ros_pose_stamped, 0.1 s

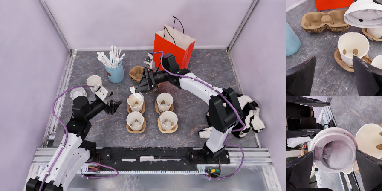R 277 50 214, -10 95 -31, 42 -24 -87, 77. L 246 168 197, 72 -67 -17, -69 -72 -7, 63. Camera -172 4 953, 49 3 -87, 1 -100 -3
right_pose: {position: {x: 0.2770, y: 0.0498, z: 0.2144}, orientation: {x: -0.783, y: -0.203, z: -0.088, w: 0.581}}
right_gripper: {position: 0.0772}
left_pose: {position: {x: 0.2457, y: 0.1682, z: 0.1972}, orientation: {x: 0.702, y: -0.305, z: 0.607, w: 0.214}}
left_gripper: {position: 0.0632}

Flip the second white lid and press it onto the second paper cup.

right_pose: {position: {x: 0.2688, y: 0.0456, z: 0.2019}, orientation: {x: -0.829, y: -0.262, z: -0.114, w: 0.480}}
right_gripper: {position: 0.0737}
left_pose: {position: {x: 0.2489, y: 0.2000, z: 0.1871}, orientation: {x: 0.784, y: -0.250, z: 0.529, w: 0.207}}
left_gripper: {position: 0.0618}
